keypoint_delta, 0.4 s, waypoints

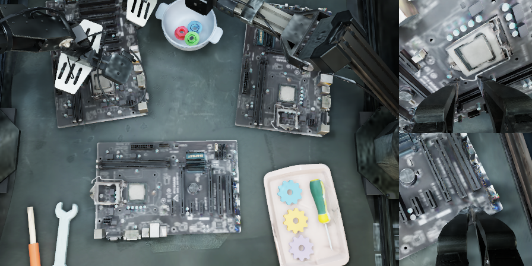R -148 848 462, -57 81 15, 24 -1 97, 0. L -228 845 301, -3 100 2, -32 1 -95, 22. Camera 865, 3 98 19, 100 -3 0

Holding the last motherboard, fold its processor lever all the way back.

R499504500504502497503502497 L508488457489497579487479561
